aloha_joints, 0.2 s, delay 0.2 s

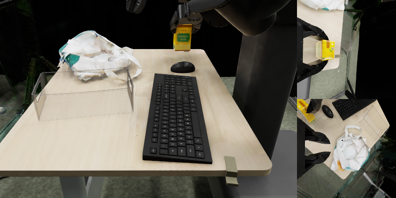R joints -69 -75 72 -121 -75 61 8, 425 -262 190, 30 32 -90, 73 -68 0, 28. L joints -38 19 -76 -120 39 59 2, 229 -211 120, 6 -75 -66, -100 -8 0, 61. Camera 370 847 378, 0 -88 -47, -100 0 0
[-0.661, 0.325, -1.334, -2.097, 0.682, 1.032, 0.029, 0.64, -1.205, -1.311, 1.257, -2.105, -1.310, 1.070, 0.132, 0.29]

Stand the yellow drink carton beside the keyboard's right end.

[-0.690, 0.274, -1.402, -2.000, 0.635, 0.969, -0.028, 0.22, -1.209, -1.346, 1.272, -2.110, -1.229, 1.052, 0.226, 0.31]
